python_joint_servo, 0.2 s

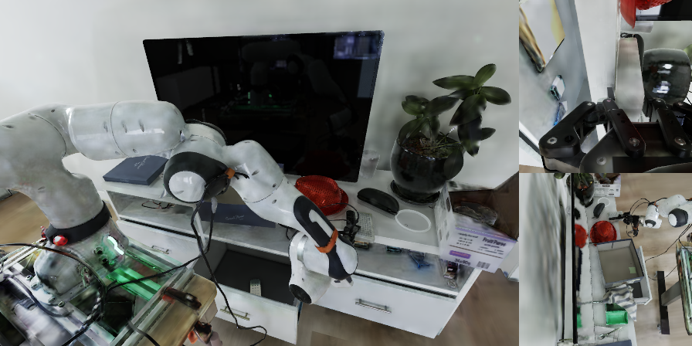R joints -61 87 1 -66 127 115 -68, 510 -587 508, 97 -23 -12, 11 -3 99, 36. Camera -185 -631 1190, 72 43 -55, 48 -88 -7
arm.servo_j([-1.066, 1.518, 0.011, -1.153, 2.216, 2.003, -1.188])
arm.gripper.move(0.036)

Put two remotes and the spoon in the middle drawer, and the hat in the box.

arm.servo_j([-1.066, 1.511, 0.010, -1.163, 2.218, 2.000, -1.191])
arm.gripper.move(0.000)
